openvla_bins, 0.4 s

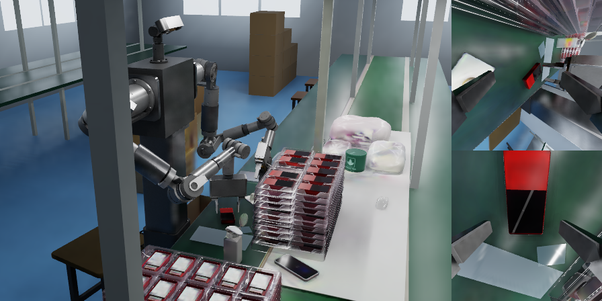R 8 248 1999, -1 90 44, 99 -4 9, 80. L 145 136 2141, -27 83 -48, -21 -54 -81, 80. Camera 978, 0 -94 -34

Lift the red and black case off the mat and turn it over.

128 137 131 128 131 129 255 128 128 128 128 128 128 255
